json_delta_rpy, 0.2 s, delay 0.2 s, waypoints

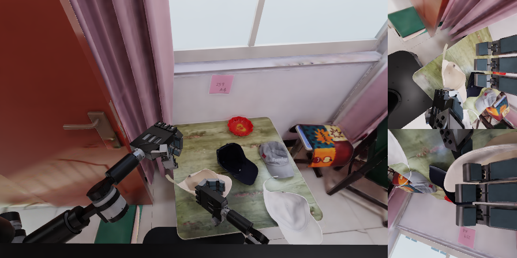R 412 -136 176, 59 -72 -36, -81 -54 -26, 0, tips -114 -75 122, -87 -82 106, -57 -91 105, -34 -107 99. L 436 81 439, -22 -15 -96, 96 12 -23, 55, tips -111 62 134, -117 124 136, -93 143 135, -69 162 127. Base. Camera 43 -2 1076, 66 1 -75, 1 -100 0

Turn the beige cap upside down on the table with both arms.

{"right": {"position": {"x": -1.8, "y": -1.2, "z": -9.4}, "rotation": {"roll": 0.2, "pitch": 0.2, "yaw": 0.0}, "thumb": {"thumb_x": 0.7, "thumb_y": 0.1, "thumb_z": 0.2}, "index": {"index_x": -0.3, "index_y": -0.4, "index_z": 0.2}, "middle": {"middle_x": -1.3, "middle_y": -1.5, "middle_z": -0.4}, "ring": {"ring_x": -0.1, "ring_y": -0.1, "ring_z": 0.1}}, "left": {"position": {"x": 0.4, "y": 0.0, "z": 0.0}, "rotation": {"roll": -0.1, "pitch": -0.1, "yaw": 0.0}, "grip": 0.48, "thumb": {"thumb_x": -0.1, "thumb_y": 0.1, "thumb_z": -0.1}, "index": {"index_x": -0.4, "index_y": 0.6, "index_z": 0.2}, "middle": {"middle_x": -0.1, "middle_y": 0.1, "middle_z": 0.0}, "ring": {"ring_x": 0.0, "ring_y": -0.1, "ring_z": 0.0}}, "base": {"forward": 0.1, "left": -0.1, "turn_left": 0.0}}
